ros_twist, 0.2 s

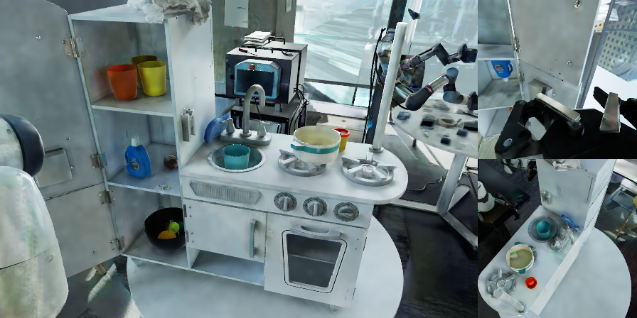R 281 483 -100, 93 32 19, -32 95 -4, 88. Camera -126 -337 486, 80 36 -49, 41 -91 0

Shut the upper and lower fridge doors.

twist: {linear: {x: 0.090, y: 0.033, z: 0.013}, angular: {x: 0.06, y: 0.08, z: -0.08}}
gripper: {position: 0.087}
